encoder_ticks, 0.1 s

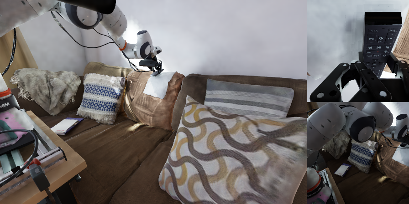R joints -17 61 21 -68 -23 160 0, 893 -29 398, 57 7 -82, -11 99 0, 45. Camera 26 -636 585, 73 55 -40, 60 -80 -1
1852,2738,2288,1276,1791,3872,2051,45

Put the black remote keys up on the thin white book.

1753,2591,2367,1047,1791,3914,1988,5
